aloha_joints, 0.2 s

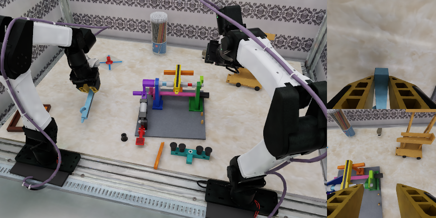R joints 24 69 65 -39 10 17, 329 -187 248, 72 13 -68, 9 -99 -10, 47. L joints -2 88 57 -51 6 -14, 281 266 70, 11 -10 -99, 16 -98 11, 18. Camera -433 -181 755, 69 17 -70, 23 -97 -1
[-0.038, 1.544, 0.992, -0.888, 0.102, -0.246, 0.19, 0.423, 1.203, 1.137, -0.683, 0.179, 0.291, 0.51]

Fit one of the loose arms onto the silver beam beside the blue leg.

[-0.075, 1.563, 1.079, -0.886, 0.191, -0.220, 0.00, 0.524, 1.213, 1.091, -0.536, 0.259, 0.431, 0.51]
